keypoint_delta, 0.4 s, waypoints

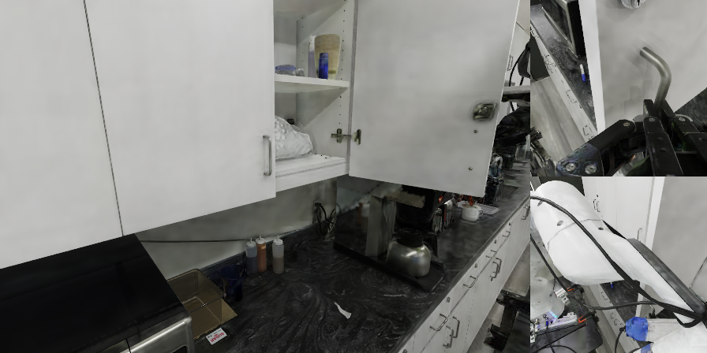R 598 104 725, -87 49 -7, -9 -2 100, 9. Camera 685, -1 23 97, 100 2 0

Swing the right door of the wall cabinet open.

R506499513498498506500499489
